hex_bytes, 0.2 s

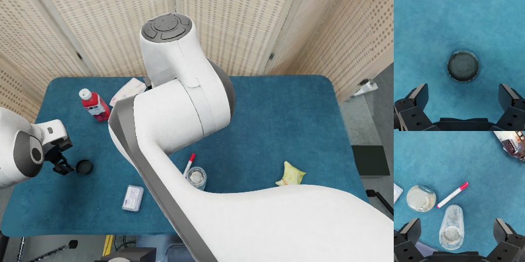R -40 535 238, 0 100 0, 88 0 48, 85. L -460 735 204, 0 100 0, 54 0 -84, 80. Camera 870, 0 92 39, 100 0 0

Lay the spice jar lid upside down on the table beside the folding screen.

done
